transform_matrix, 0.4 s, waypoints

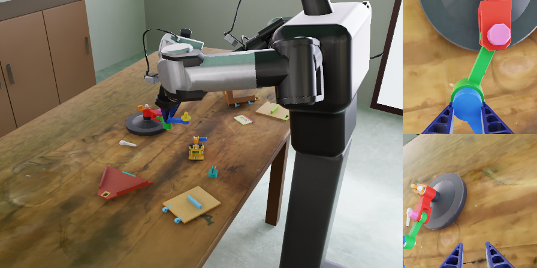R 413 -196 161, 77 38 -51, 5 -84 -55, 22. L 462 59 87, 30 -7 -95, -17 -99 2, 26. Camera -241 1130 788, 40 -76 -51, -88 -47 0
right matrix: 0.633 0.048 0.773 0.413 -0.399 -0.835 0.378 -0.196 0.664 -0.548 -0.510 0.161; gripper: 0.022
left matrix: 0.940 -0.169 0.297 0.462 -0.155 -0.985 -0.071 0.059 0.304 0.021 -0.952 0.087; gripper: 0.026

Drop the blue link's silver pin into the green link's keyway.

right matrix: 0.633 0.049 0.773 0.413 -0.399 -0.835 0.379 -0.196 0.664 -0.548 -0.509 0.161
left matrix: 0.923 -0.263 0.281 0.457 -0.246 -0.964 -0.098 0.050 0.297 0.021 -0.955 0.086; gripper: 0.000
